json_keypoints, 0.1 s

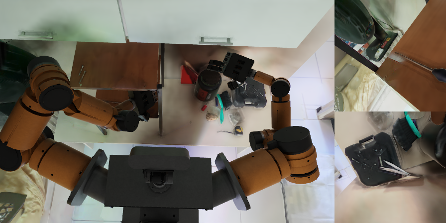R 554 -350 304, 19 -11 -98, -88 -47 -12, 123, tips -93 -56 162, -160 -187 138, -136 -209 135, -37 -91 42, -19 -109 35. L 334 148 391, 12 67 -73, 97 -24 -6, 12, tips -100 81 143, -95 110 138, -53 102 133, -37 90 43, -18 109 35. Camera -149 -13 1515, 36 -1 -93, 3 -100 2
{"right": {"points": [532.0, -337.6, 421.0, 616.9, -317.0, 312.1, 491.6, -383.6, 295.5], "thumb": [-93.1, -55.6, 162.1], "index": [-160.2, -187.0, 138.2], "middle": [-135.6, -208.7, 135.2], "ring": [-37.5, -90.5, 42.3], "little": [-19.0, -109.1, 34.9]}, "left": {"points": [320.1, 67.5, 479.4, 349.4, 143.9, 390.2, 318.6, 151.5, 392.3], "thumb": [-99.5, 80.5, 142.6], "index": [-95.5, 110.5, 137.5], "middle": [-52.8, 102.0, 132.8], "ring": [-36.8, 90.4, 42.6], "little": [-18.4, 109.1, 35.0]}}

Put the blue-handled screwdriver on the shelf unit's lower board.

{"right": {"points": [532.1, -337.7, 421.3, 616.9, -317.0, 312.4, 491.8, -383.5, 295.8], "thumb": [-92.7, -55.7, 162.0], "index": [-161.1, -187.9, 137.7], "middle": [-135.7, -208.8, 135.1], "ring": [-37.6, -90.7, 42.4], "little": [-18.9, -109.1, 35.3]}, "left": {"points": [320.2, 67.2, 479.3, 349.1, 143.9, 390.3, 318.8, 151.4, 392.3], "thumb": [-98.8, 80.6, 142.5], "index": [-95.6, 110.7, 137.7], "middle": [-52.5, 101.4, 132.3], "ring": [-36.9, 90.6, 42.8], "little": [-18.9, 109.5, 34.4]}}
